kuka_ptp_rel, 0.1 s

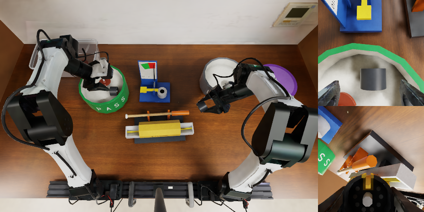R joints -8 111 80 -73 -42 32, 324 -181 128, -8 70 -71, -73 -53 -44, 44. L joints 9 122 108 -78 34 101, 416 224 156, 6 -57 -82, -100 0 -7, 62. Camera 43 1 785, 39 1 -92, 1 -100 0

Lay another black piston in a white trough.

R: PTP_REL {A1 0.15, A2 -1.57, A3 -3.39, A4 1.80, A5 -1.82, A6 4.00}
R: GRIP(33.4)
